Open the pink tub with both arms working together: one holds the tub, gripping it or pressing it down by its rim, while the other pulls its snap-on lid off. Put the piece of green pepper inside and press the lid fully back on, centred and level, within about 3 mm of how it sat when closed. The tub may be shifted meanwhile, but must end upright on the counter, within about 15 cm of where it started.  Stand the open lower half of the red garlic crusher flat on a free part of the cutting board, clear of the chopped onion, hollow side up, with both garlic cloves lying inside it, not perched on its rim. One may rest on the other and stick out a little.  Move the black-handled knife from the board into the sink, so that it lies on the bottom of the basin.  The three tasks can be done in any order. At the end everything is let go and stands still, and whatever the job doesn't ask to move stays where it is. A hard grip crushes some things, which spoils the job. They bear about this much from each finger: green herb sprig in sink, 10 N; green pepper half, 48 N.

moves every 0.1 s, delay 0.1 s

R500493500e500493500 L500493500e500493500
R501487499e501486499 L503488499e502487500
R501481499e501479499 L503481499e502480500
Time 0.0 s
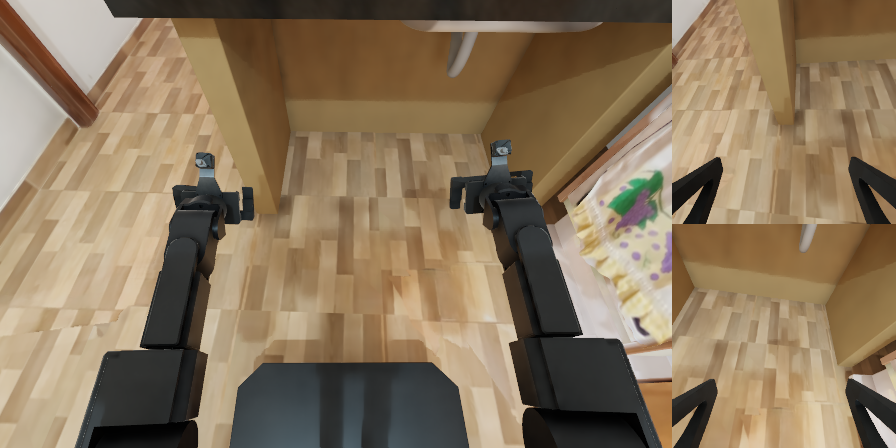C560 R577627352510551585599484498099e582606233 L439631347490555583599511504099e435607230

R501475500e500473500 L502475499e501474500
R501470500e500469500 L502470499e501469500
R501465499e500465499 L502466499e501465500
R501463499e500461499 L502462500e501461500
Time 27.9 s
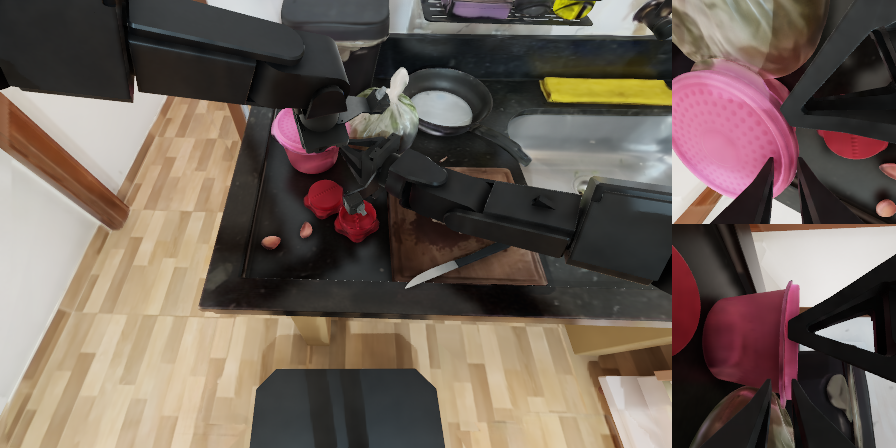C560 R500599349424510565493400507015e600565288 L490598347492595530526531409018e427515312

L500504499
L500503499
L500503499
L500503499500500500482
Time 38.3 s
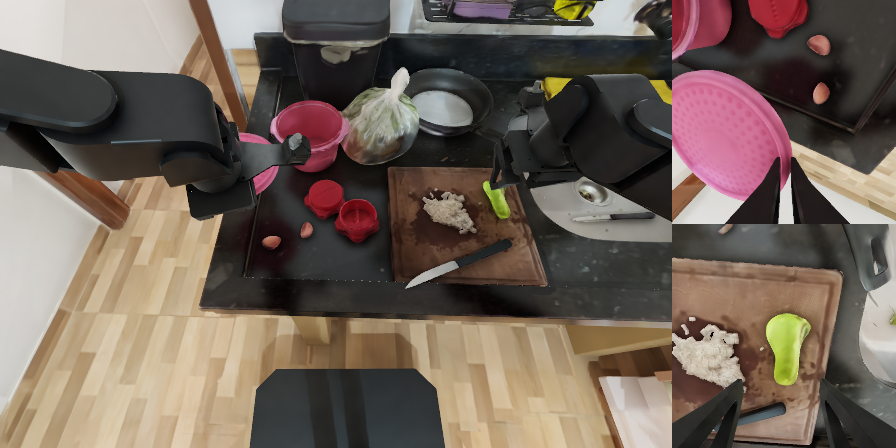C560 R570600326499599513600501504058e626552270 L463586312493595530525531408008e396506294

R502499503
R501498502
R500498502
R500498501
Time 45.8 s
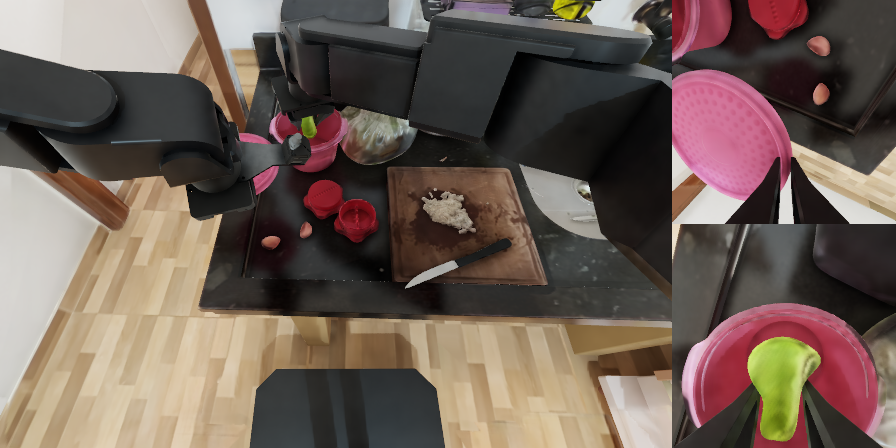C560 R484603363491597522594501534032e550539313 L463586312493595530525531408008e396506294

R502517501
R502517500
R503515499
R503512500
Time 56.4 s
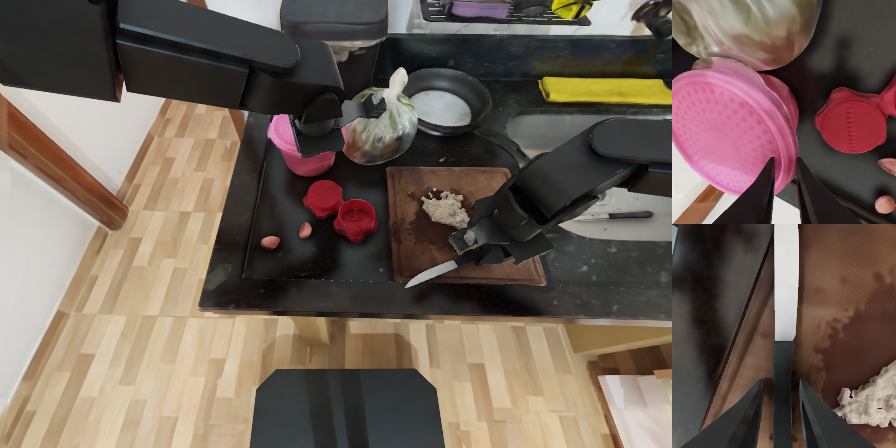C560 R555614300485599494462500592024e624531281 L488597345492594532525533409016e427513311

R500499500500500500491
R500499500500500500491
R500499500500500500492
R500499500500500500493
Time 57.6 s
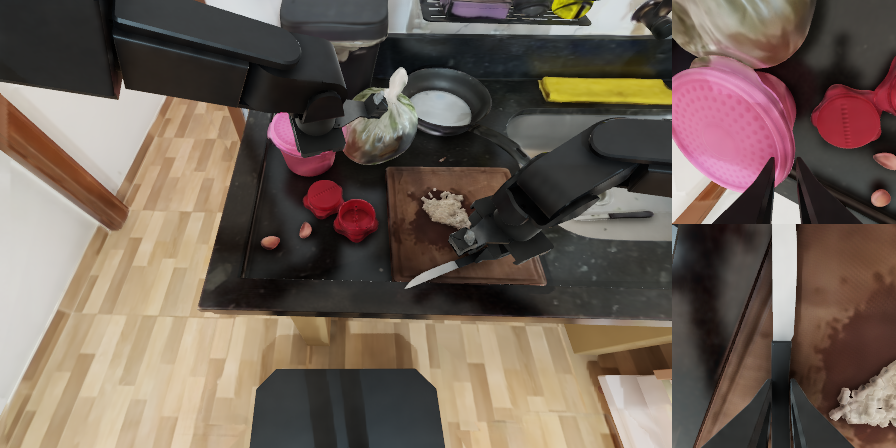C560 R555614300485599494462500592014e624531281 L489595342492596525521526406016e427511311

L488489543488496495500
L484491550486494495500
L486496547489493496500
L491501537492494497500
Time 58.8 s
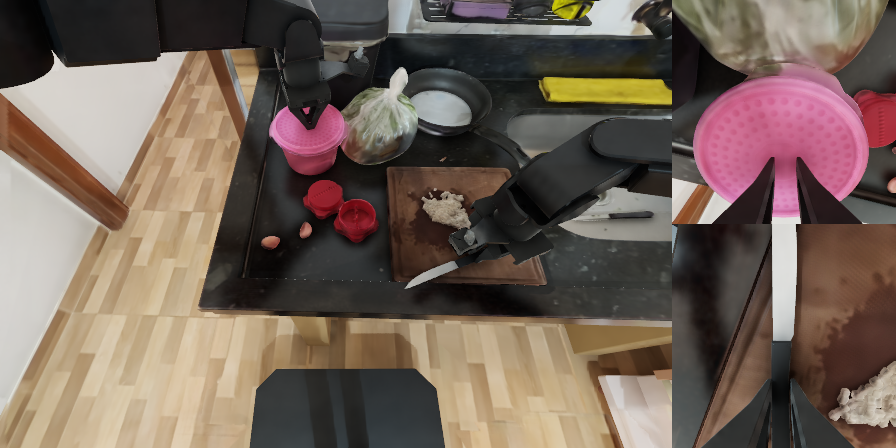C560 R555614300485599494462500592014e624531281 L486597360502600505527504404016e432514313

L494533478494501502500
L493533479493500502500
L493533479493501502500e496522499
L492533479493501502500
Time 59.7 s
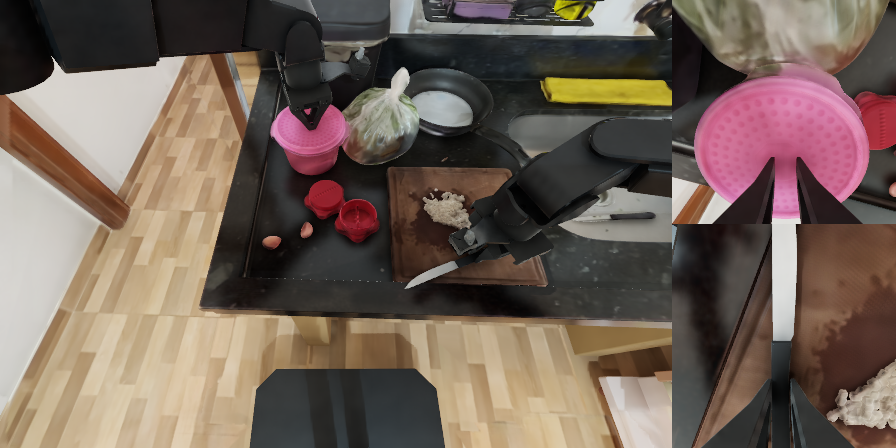C560 R555614300485599494462500592014e624531281 L486597360503600506527505404016e431515313

L492533480493501503500
L492533480493501503500
L492533481493500502500
L491533481494500502500
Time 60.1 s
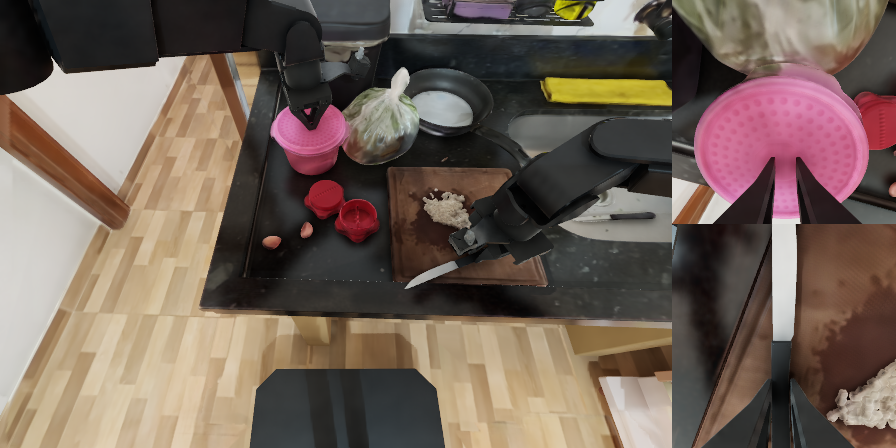C560 R555614300485599494462500592014e624530281 L486597360503600506527505404016e431515313

R500492500 L492527485494500503500
R500484500 L495520488493500503500
R505472503500505500500 L496511495494500502500
R510462508502509500500 L497502503496500502500
R531461517503516500500 L498491504497499502500
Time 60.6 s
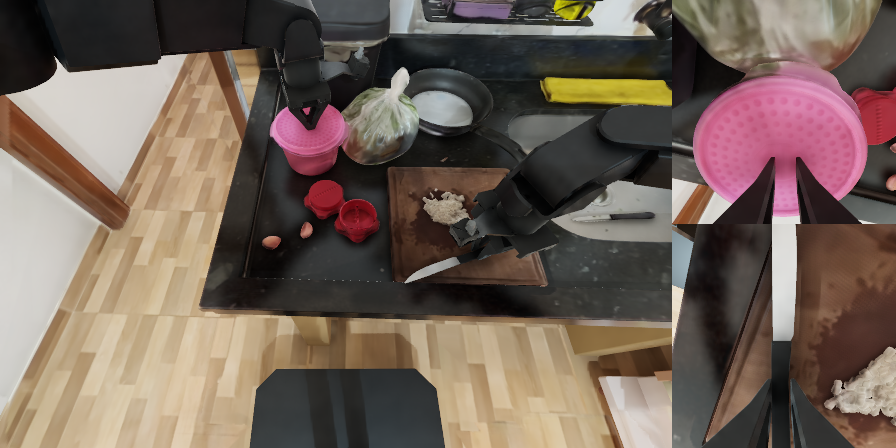C560 R556607302485599493469502595014e626526278 L486596359502600502525501403016e432515313

R547465521501522500500 L498481505
R560474530502525499500 L500469501501501498500
R564481537503526499500 L503459498502502496500
R565488536502527499500 L513468476501506494540
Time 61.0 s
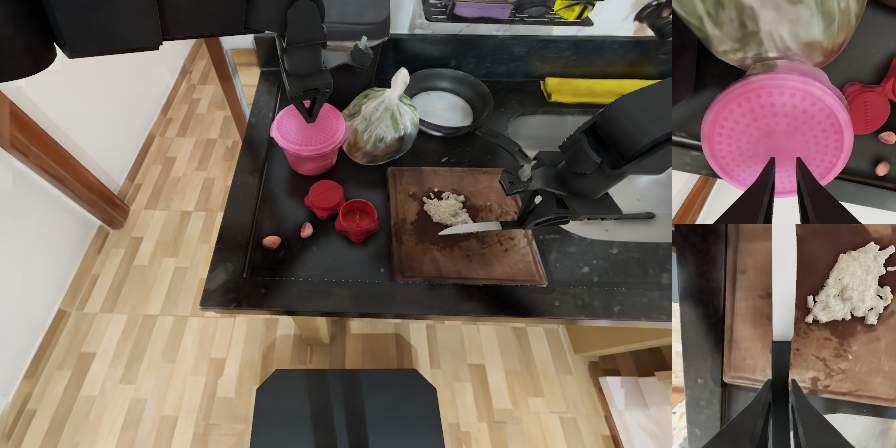C560 R571598308483599497494502600014e633519269 L487590358501600499524499403016e432512313

R566491536502527499500e512496476 L517482461502507494540
R566495535501527499500e509500482 L524503445500510494540
R568500534501528499500 L529514440500512493540
R569508529500528498500 L527522442500511493534
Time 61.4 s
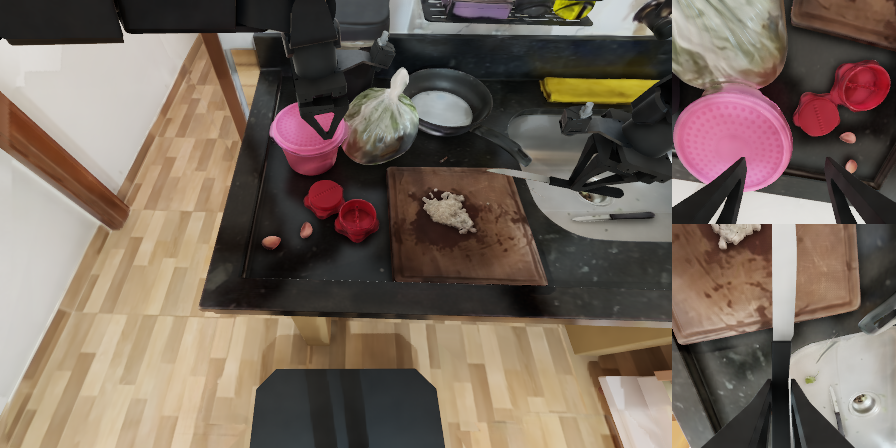C560 R594595323483598505528500596014e637517262 L495585344509600502516501401069e426509311

R570510528500528498500 L522530443499510493518
R568515527499527499500 L516528453498508495505
R566520528499527499500 L511524462498507496500
R557529528499526499500 L506517478500504497500e497521499
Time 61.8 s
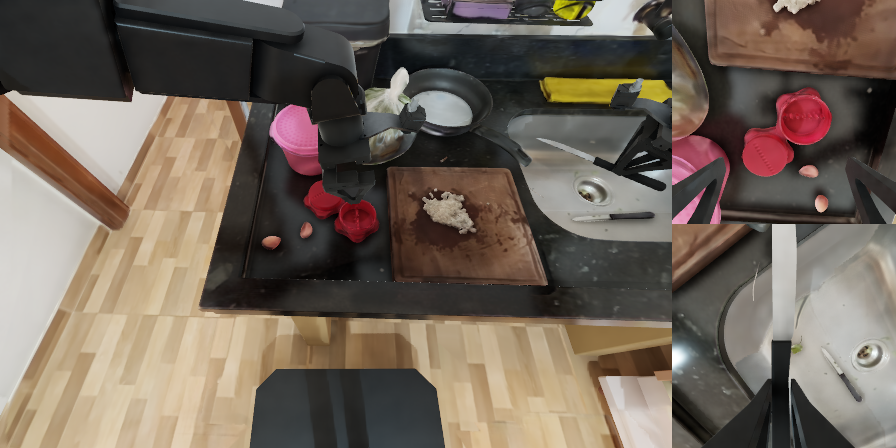C560 R622600335487599511564500577014e635520265 L506596324520598502502501400095e425517311

R552536526500526499500 L503514483499502499500e497518499
R541546516499525499500e483531524 L501508491
R532551508498523498500e482535521
R515558503499513500500 L499498503
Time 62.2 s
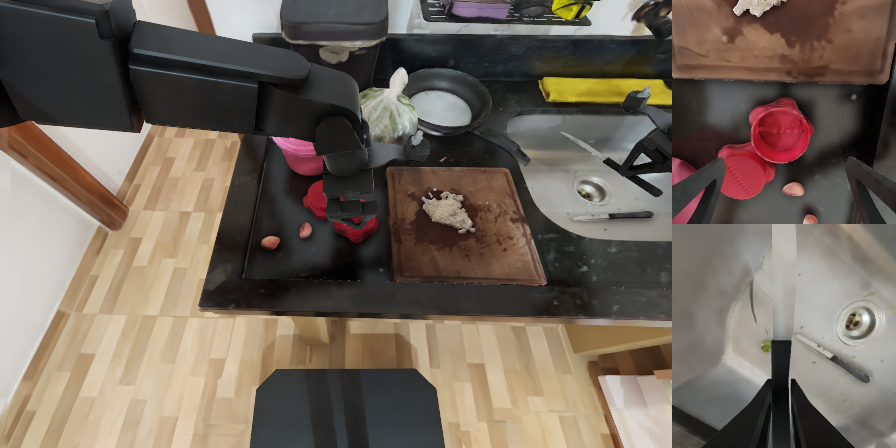C560 R637618343492599513586500551014e628531276 L506600319520598499500500400095e425522311

R506560503500504500500 L499498503
R505562500 L498499502
R509544496498503498500 L498482502
R515521495498505497500 L498485501
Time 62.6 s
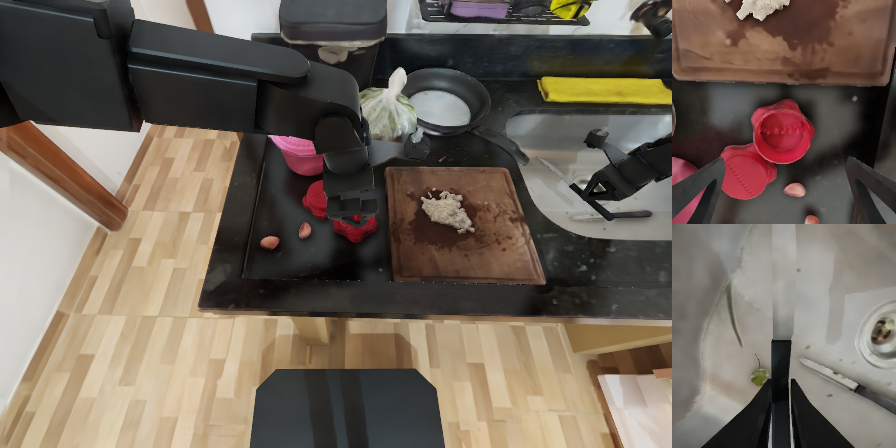C560 R634641345487598514586504551014e615544287 L506599319520598500500500400095e424521311

R521505497499505495500e501508499 L501493502
R517504497500503498500e514505491 L501505501e498512499
R508507498 L500513499e498518499
R501511502 L502514499e499519499
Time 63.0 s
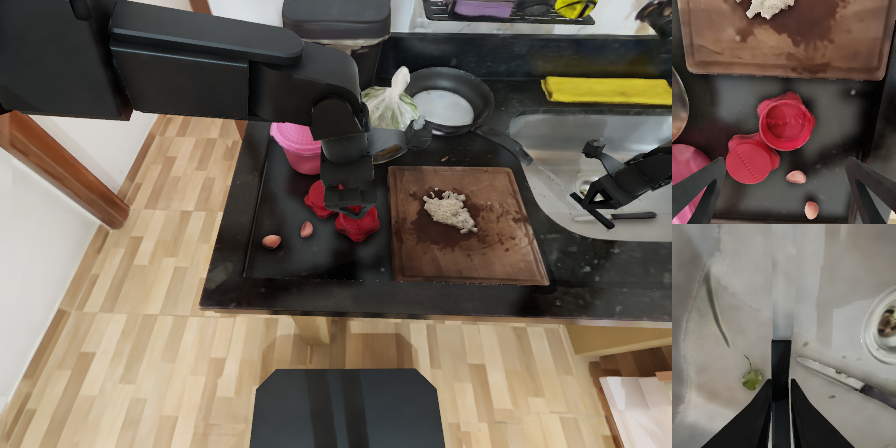C560 R639642343492599513589501546014e610549290 L506595320520598501500501400095e423520310

R499512502 L500517498e500518500
R498511502 L500502498e498508499
R499511502e498512502 L500502498
R499511502e498511501 L501505499
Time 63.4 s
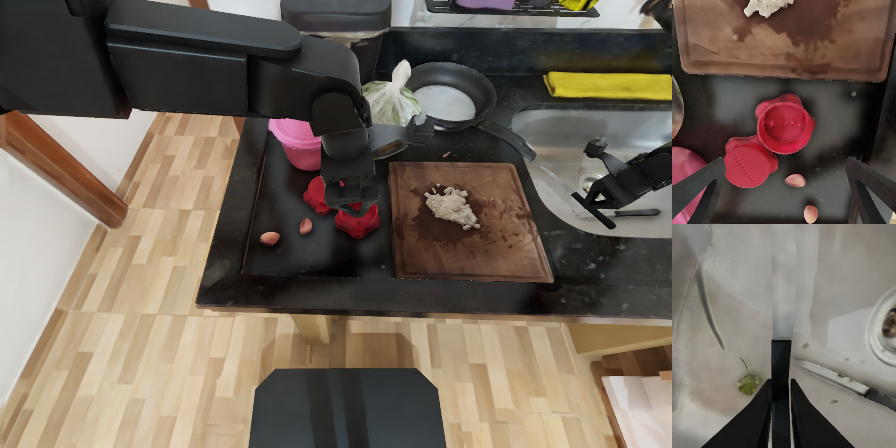C560 R643641346492599512588501547014e616547292 L511592322520598500501500400095e428519312

R502510502 L500509501
R500512503 L500511501
R500511503 L500508501
R500511503 L500505501e498510499
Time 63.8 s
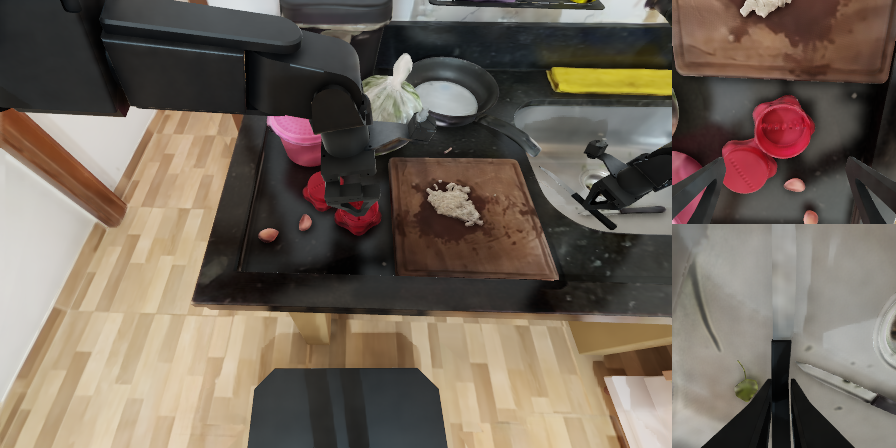C560 R641642344492599512588502548014e613548290 L508592320520598500501500400095e425519310

R500511503 L500502501e498508499
R500511503 L500502501
R500512503 L500503501
R499511502 L500503501
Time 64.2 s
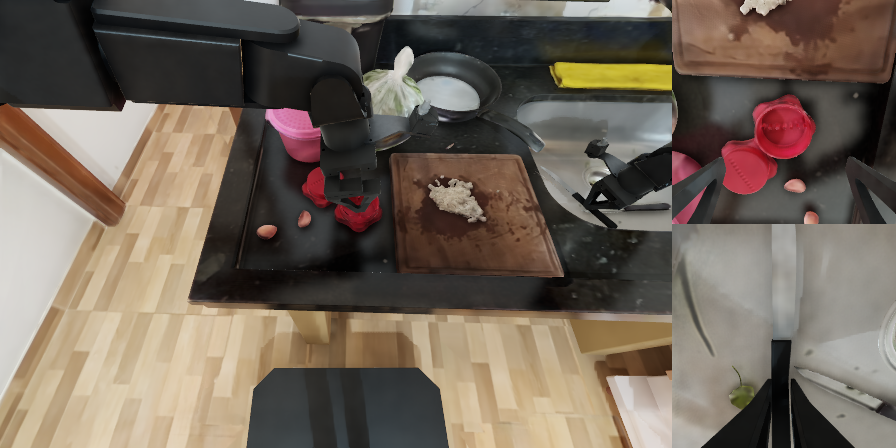C559 R642640345492599513588501547014e614547291 L509587321520598500501500400095e425516311

R499513501 L500503501
R499513500 L500503500
R499511500
R500511500
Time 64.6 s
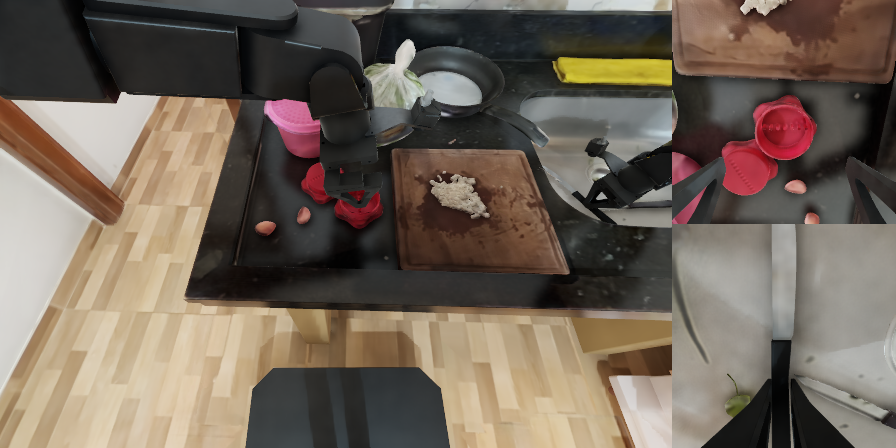C560 R640641343492599513588501547014e611548289 L507587319521598501501501400095e423516309

R500510499
R502509499
R502511499 L499502500
R500508499 L499502499
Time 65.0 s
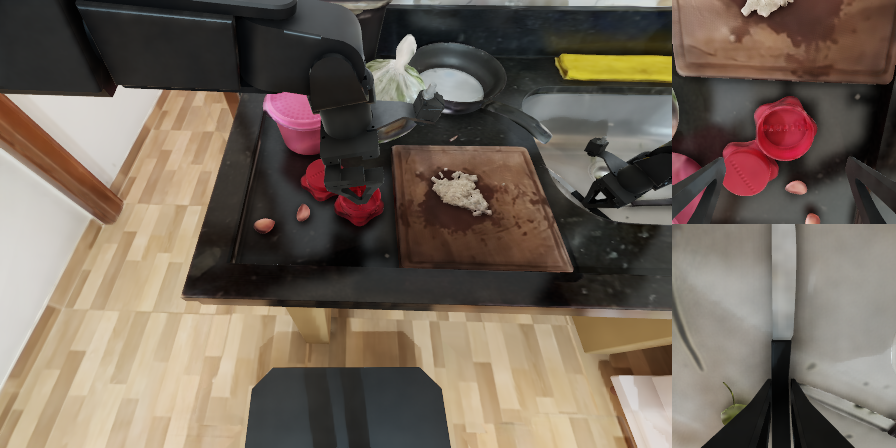C560 R641642346491599513587501549014e613549293 L509585320520598501502500400095e425515308

R501510499
R501509499
R501508499
R501506499 Le502497500
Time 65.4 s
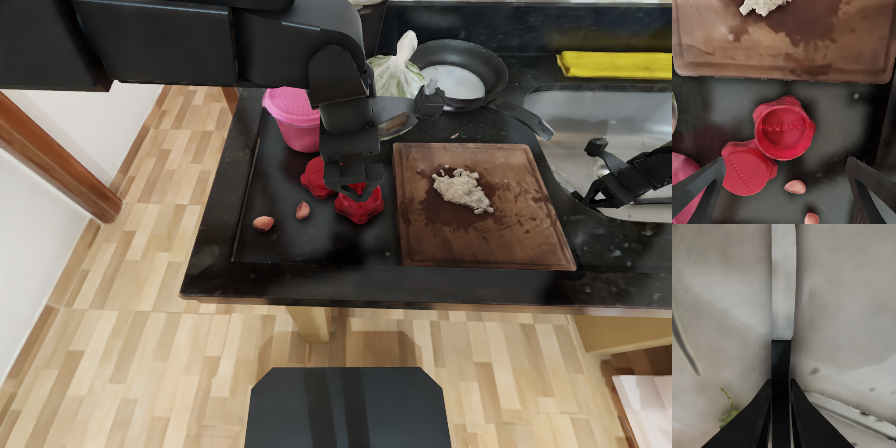C559 R636643342491599514589502546014e606550290 L504585319521598501500501400095e419516309

R501504499 Le502495500
R500504498 L498499501
R500504498 L498502499
R500504498 L498503498
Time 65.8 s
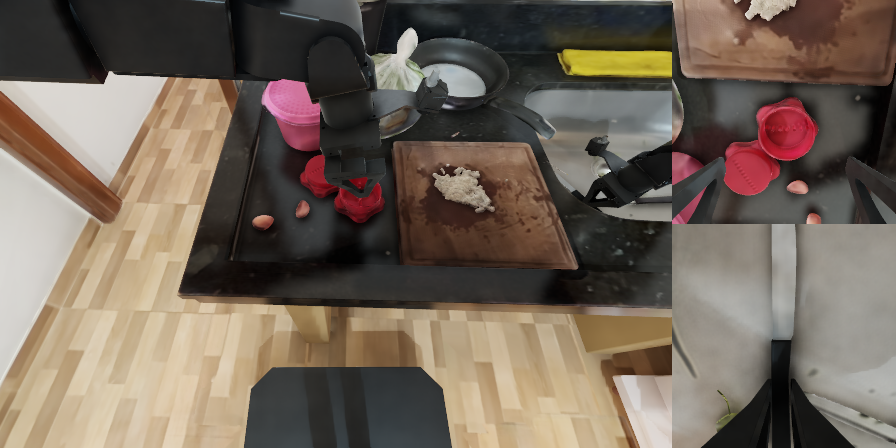C559 R636643343491599514589501546014e606550290 L504583320522598501500501400095e419514309

R500504498 L499502499
R500503498
R500503499
R500502499
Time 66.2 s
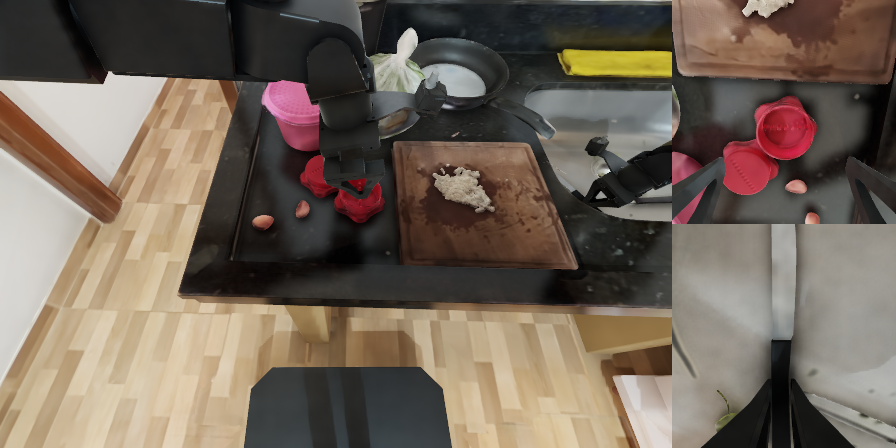C559 R636643343492599514589501546014e606550290 L504583320521598501500501400095e419514309

R500502500
hold
hold
hold
hold
hold
L500502500
L500502500
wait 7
R500502500500500500514 L501509500
R499502500500500500511 L503515500
R500501500500500500507 L503521500
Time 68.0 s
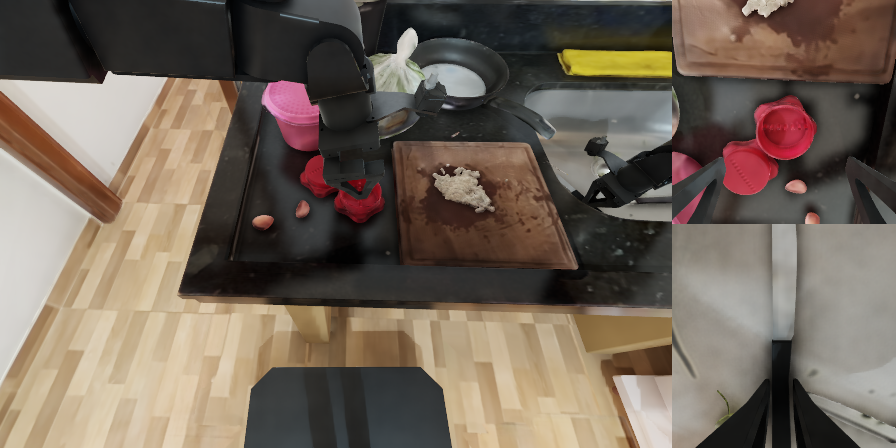C559 R636643343492599514588501547021e606550290 L504584320521598501500501400095e419514309

L504527499
R503499499 L504532499
R503496499 L502519499
R503494499 L500506499
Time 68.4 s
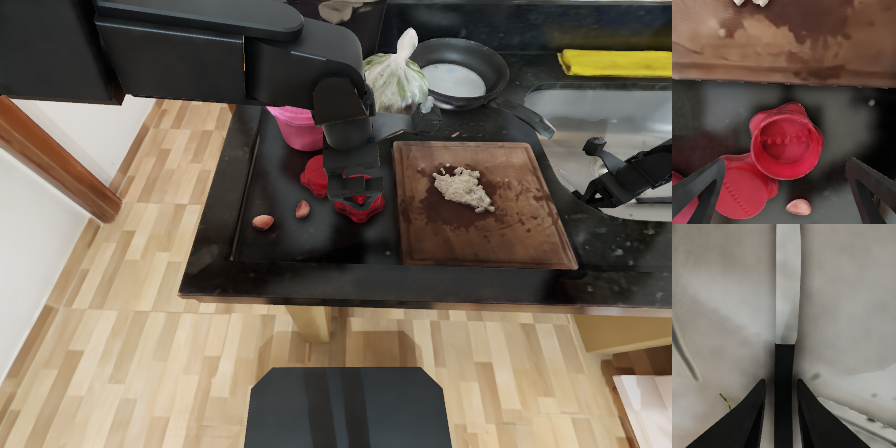C559 R636643343491599514588501547024e605550290 L504592319521598501500501400095e421518310

R502487499 L501505501
R502467499 L501511501
R502450499e567459448 L500516498
R504433500e578452436 L500507496497500501500e500511500
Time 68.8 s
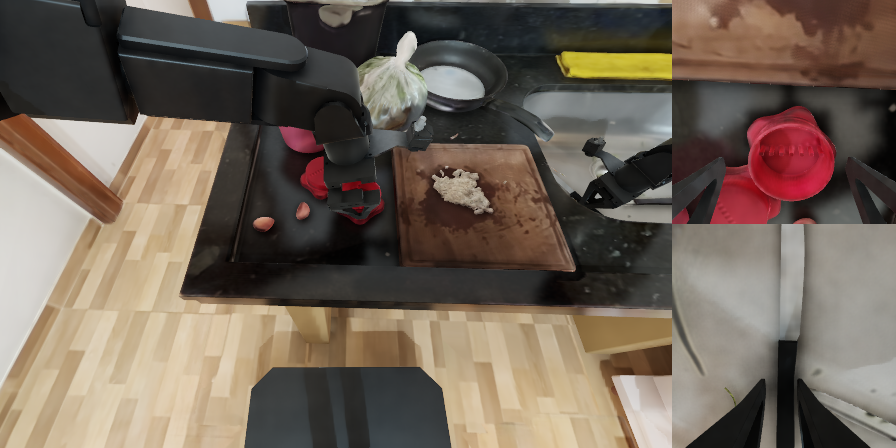C559 R637642342496600509589500545024e610547286 L504601319520598500501500400095e422523311

R496416502505498504500e574449435 L503501502e499509499
R492409504506498503500e558452443 L504503503500499499495
R484409509507499503500 L501504500499499500495
R480415507508501504500 L502500501500499499490
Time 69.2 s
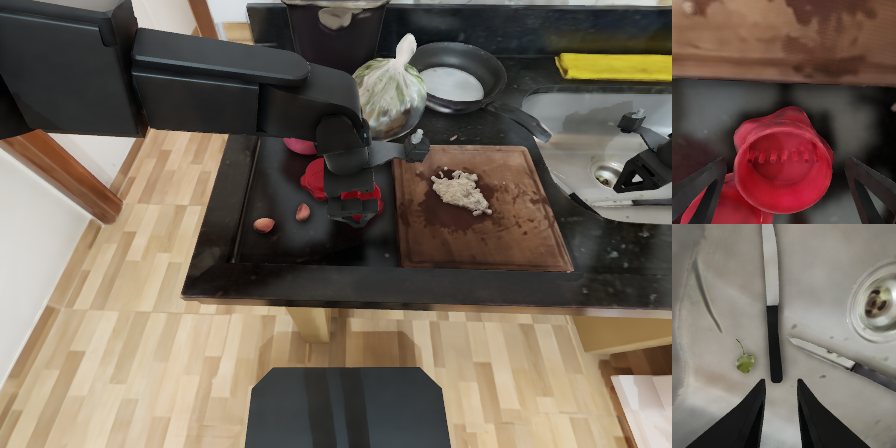C560 R644615345495599512590500543024e634534274 L510601320520598500502500400090e428524309

R481425503508504503500 L502500501500500499490
R476432496507506502500 L501500500500500500490
R470432493507505503500 L501500501500499500490
R459441489507504503500 L502500501500500499490
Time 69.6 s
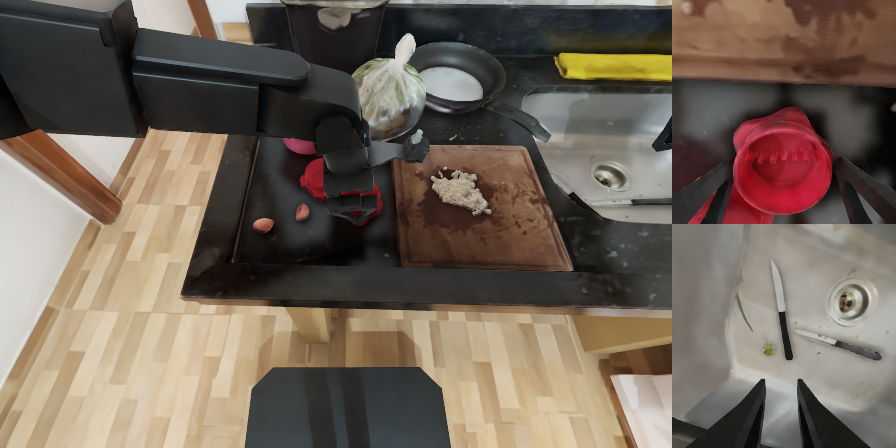C560 R637590344494598519595500531024e643524261 L510601320520598500502499400074e428525309

R452451487507504502500 L502499501500500499490
R450469482505501501500 L500499501500500500490
R454479484505500501500 L501499499500500500490
R468487487503500501500 L501499499500500500490
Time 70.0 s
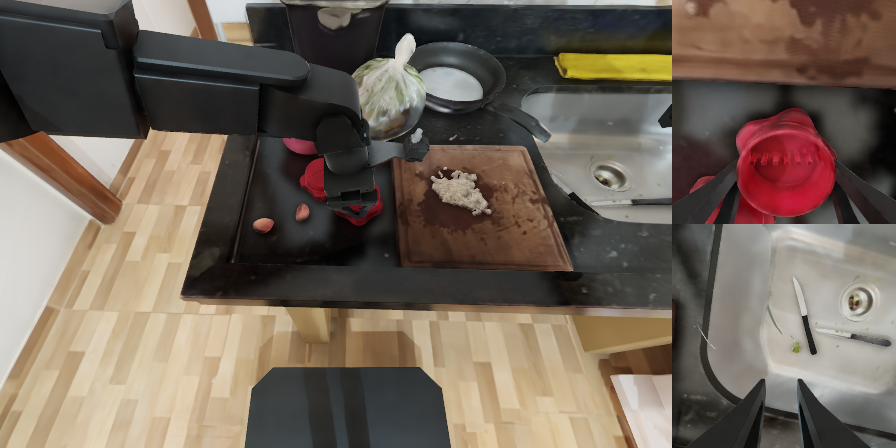C560 R624579341495597526598500521024e646520253 L510601320520598500503500400063e428525309

R478491489 L501499499500501500490
R491493493 L501499499500500500490
R497494495 L501499499500500500495
R501494496 L501499499500500500495
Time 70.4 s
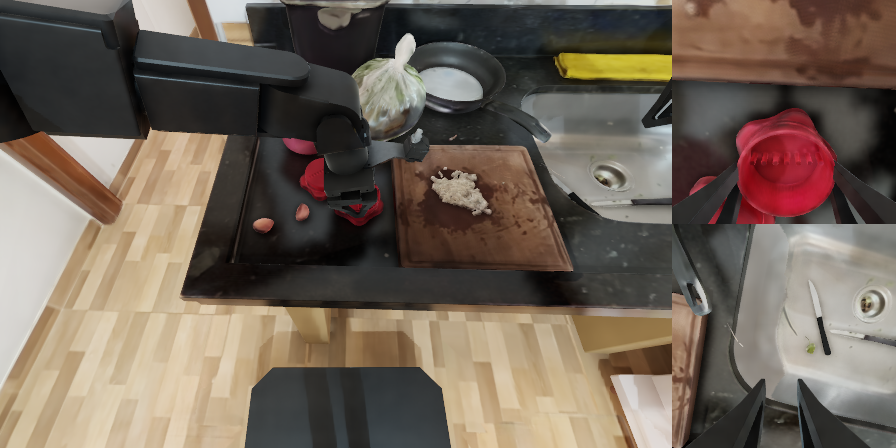C560 R616577339494596527597500522024e646519252 L510601320520598500503500400061e428525309

R501494496 L500499499500500500495
R501494496 L500499499500500500505
R501494496
R501496497
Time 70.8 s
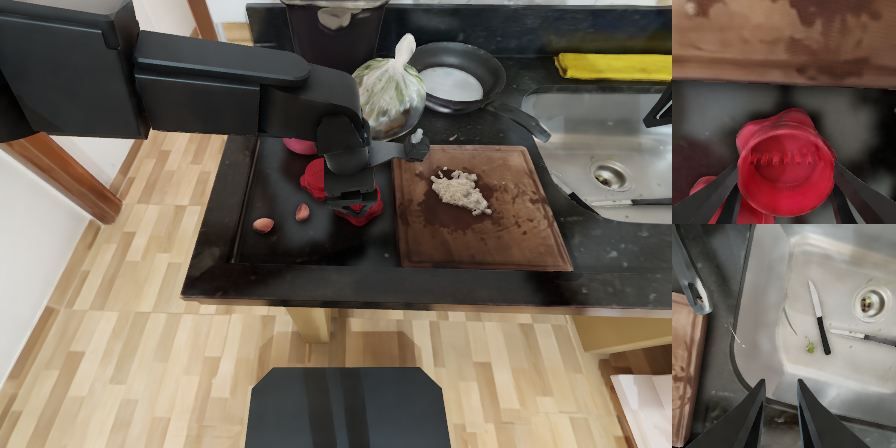C560 R616576338494596528598500522024e646519252 L510601320520598500503500400061e428525309

R500497498
R500498499
hold
hold
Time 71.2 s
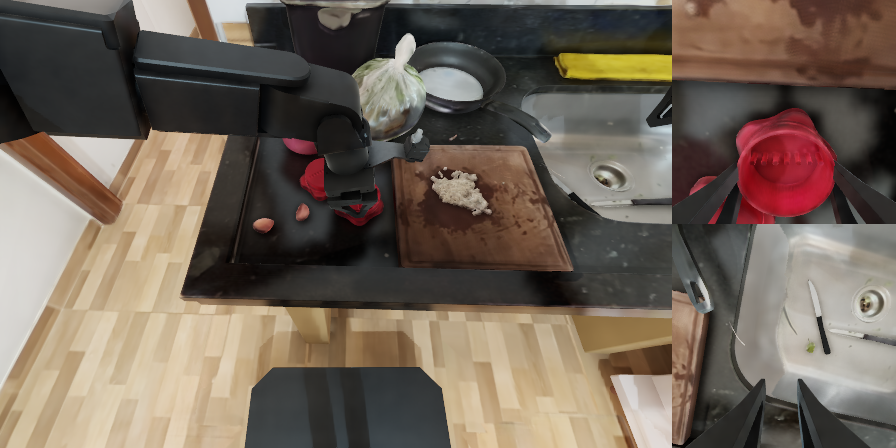C560 R616576338494596528598500522024e646519251 L510601320520598500503500400061e428525309

L500491500
L500483500
L506473497
L512464495
L524467491502502498500
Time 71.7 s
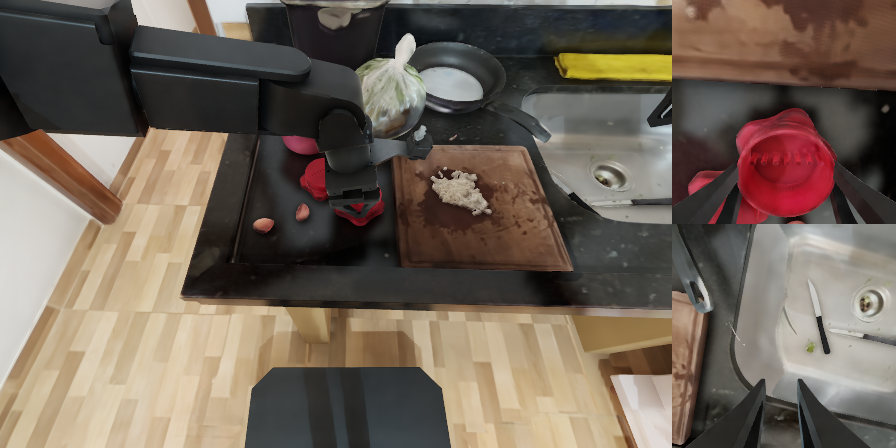C560 R616576338494596528598500522024e646519251 L511596319519598499505499400061e430524310

L533476485502502498500
L527486484
L526489483
L527492484
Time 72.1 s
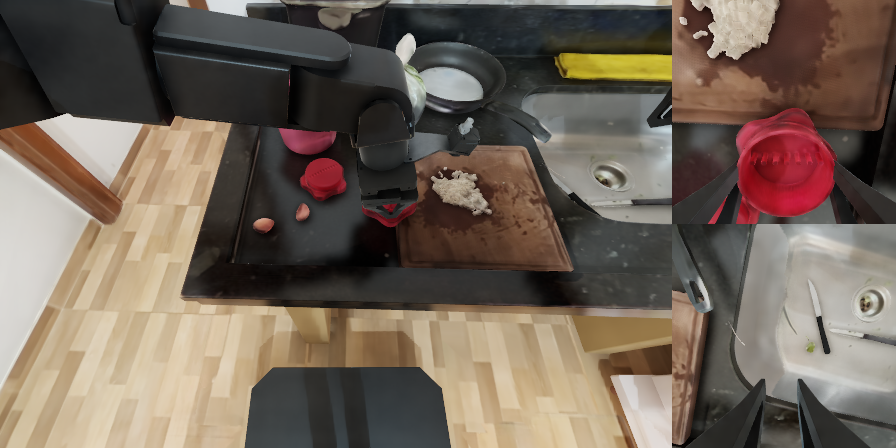C560 R616576338494596528598500522024e646519251 L521592314520598501504501400061e436522312

L525492485
L524496482499503499500
L520500486
L519502487
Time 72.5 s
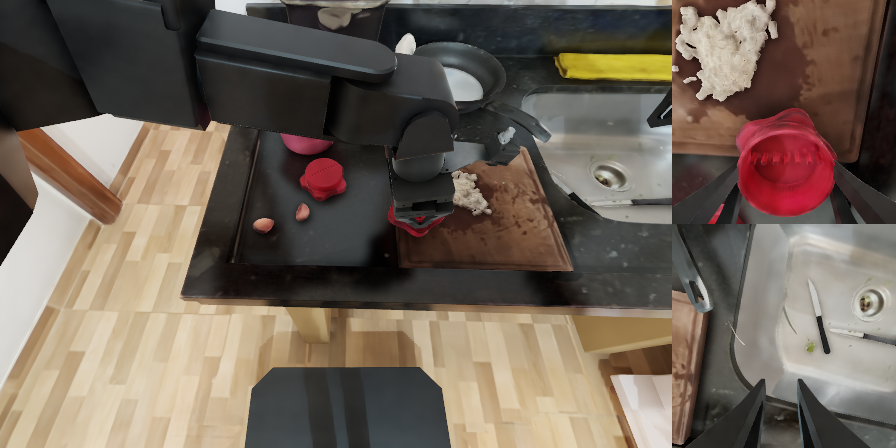C560 R616576338494596528598500522024e646519251 L531591309521598502503501400061e445523314

L515501490
L508503495
L505505500
L505506501e509496501
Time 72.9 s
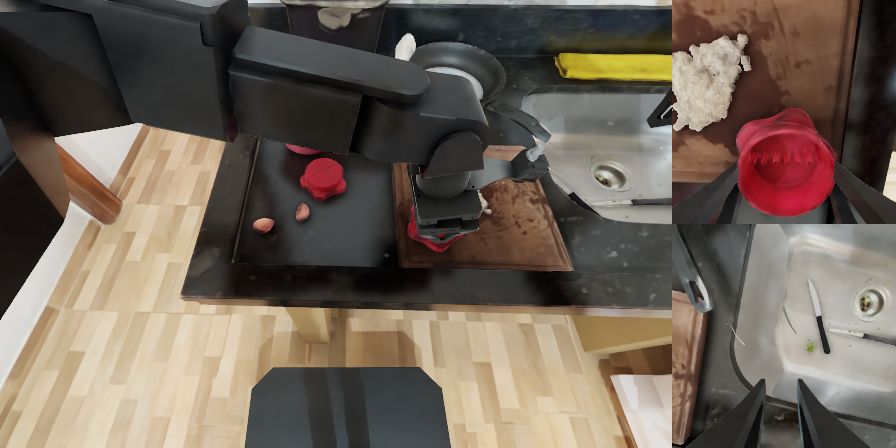C560 R616576338494596528598500522024e646519251 L537593305522598500502500400061e451526314

L503505500e509495501
L500503501
L500503503
L499505504
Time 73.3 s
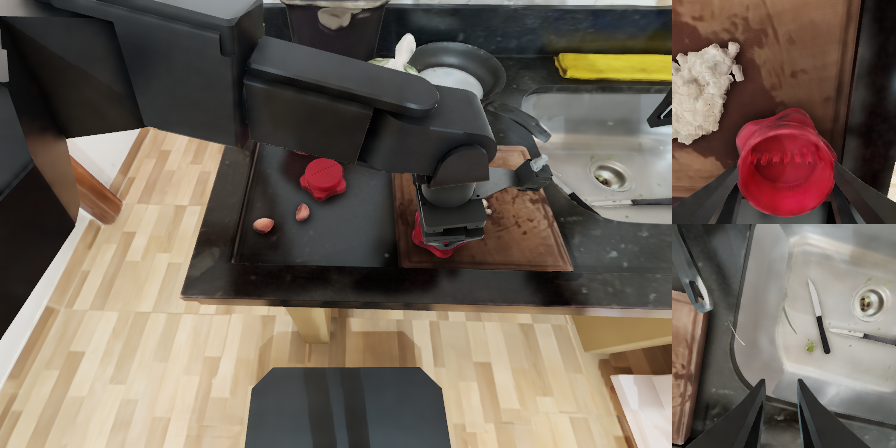C560 R616576338494596528598500522024e646519251 L539595304522598500502500400061e454526314

L498506503
L498504502500500501518
L498500502500500501518
L498499503500499501512
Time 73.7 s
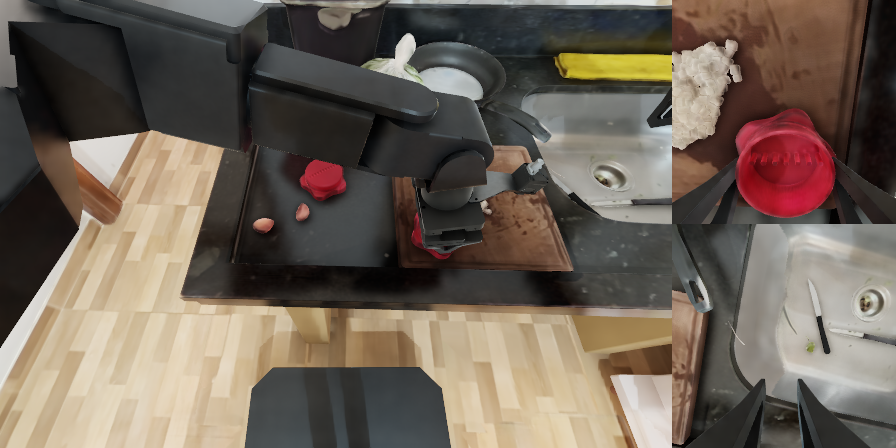C560 R616576338494596528598500522024e646519251 L539597304522598500502500400077e454527314

L498499503
L498499503
L498499502
L498499502
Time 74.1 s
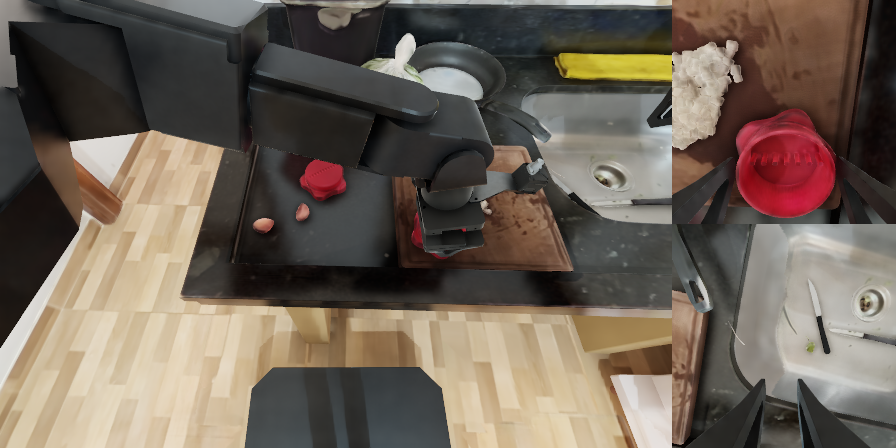C560 R616576338494596528598500522024e646519251 L539597304522598500503500400078e454527314

L499499502
L499498502
L499498502
hold
hold
hold
L499498501
L499498501
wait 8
L500490500
L500482500
L495475501501500500495
L488471499500500499495
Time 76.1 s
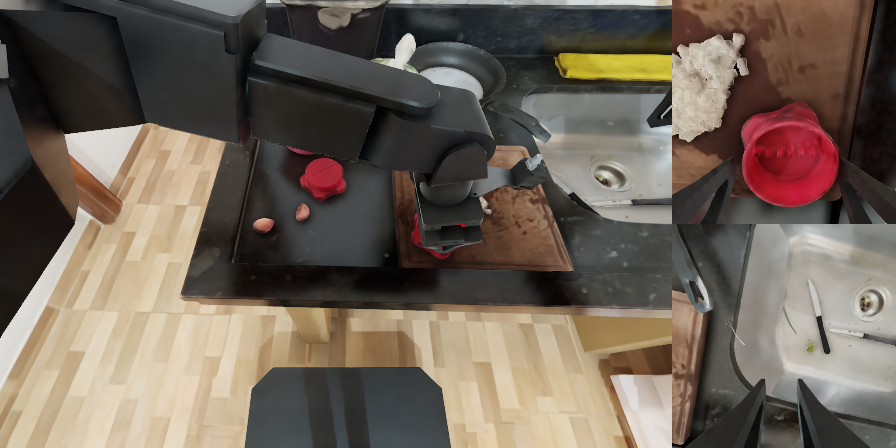C560 R616576338494596528598500522024e646519251 L537594305518598501503500400077e451524314

L466476500500499499490
L447484503500497500490
L434491502500497502490
L433494500500497502490
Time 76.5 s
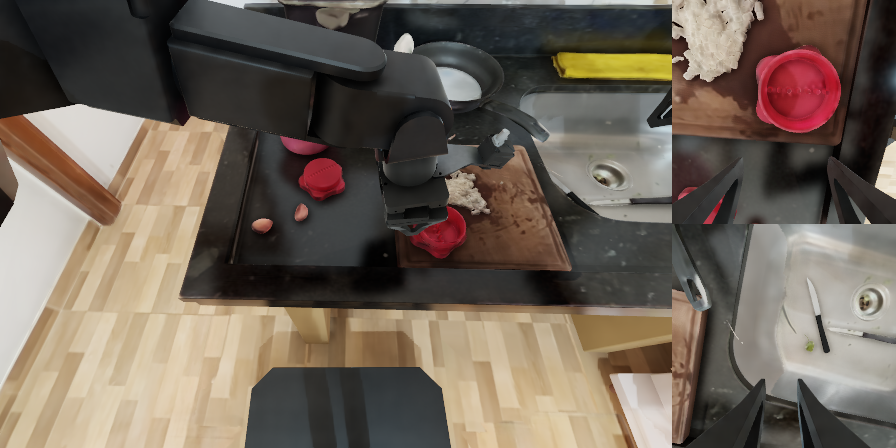C560 R616576338494596528598500522024e646519251 L523588307518598501507500400064e439519312

L433496500500497502490
L431500500499497502490
L433500502500497502490
L435500503501496502494
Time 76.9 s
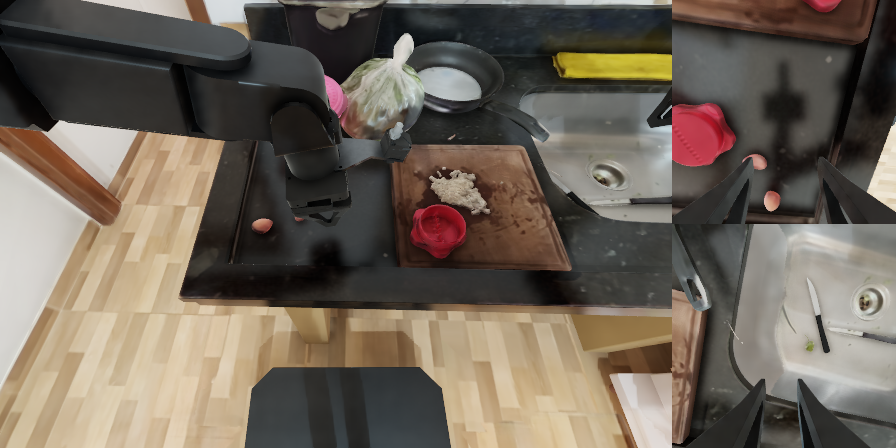C560 R616576338494596528598500522024e646519251 L495588307514599500512499401048e414516303

L447499502501497502500
L456499500500497502500
L471498500
L481498500
